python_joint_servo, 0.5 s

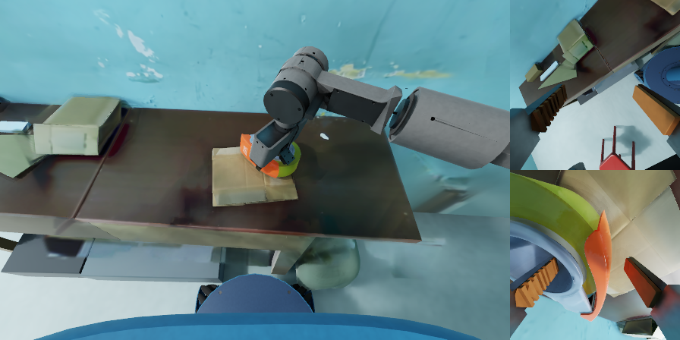R joints 12 103 -49 -93 -79 17, 493 -39 65, 13 14 -98, -71 70 0, 68. L joints -91 13 -111 -124 132 -7, 269 487 389, 46 2 -89, -56 -77 -31, 68. Base. Head 0 57. Camera 149 0 545, 54 0 -84, -1 -100 0
right.servo_j([0.201, 1.799, -0.856, -1.623, -1.379, 0.295])
right.gripper.move(0.068)
left.servo_j([-1.592, 0.220, -1.937, -2.171, 2.304, -0.114])
left.gripper.move(0.068)
base.move(0.000, 0.000, 0.000)
head.move(-0.001, 0.998)

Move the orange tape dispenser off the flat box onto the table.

right.servo_j([0.179, 1.799, -0.856, -1.643, -1.369, 0.295])
head.move(0.000, 0.998)
